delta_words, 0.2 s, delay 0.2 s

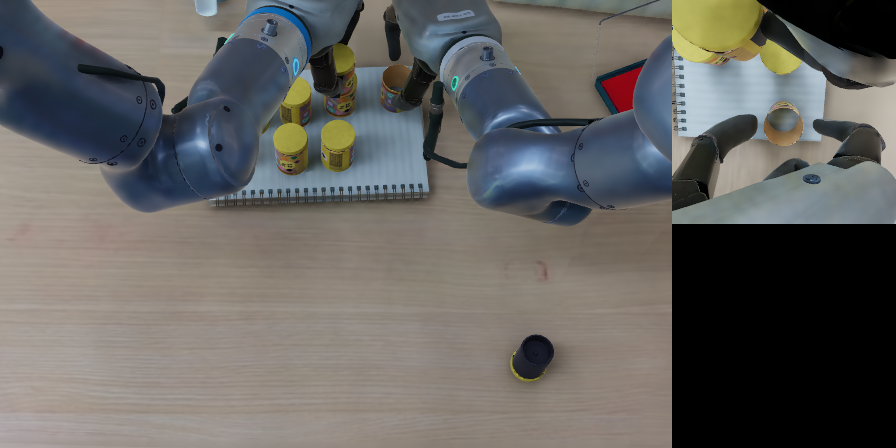R 69 832 523, -24 97 -2, -9 0 100, 44, tips 16 49 143, 12 128 146, 1 82 87, -17 76 79, -36 79 73. L 9 765 494, 37 93 -7, 17 0 99, 30, tips 12 54 145, 15 120 143, 21 79 98, 37 78 84, 54 84 80. Camera 879, 1 91 41, 100 -1 0

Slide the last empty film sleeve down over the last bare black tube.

R right 1 down 7 tipaway 0 close 15t500506501i499494499l500500500 L tipaway 0 close 4t500500500r500500500
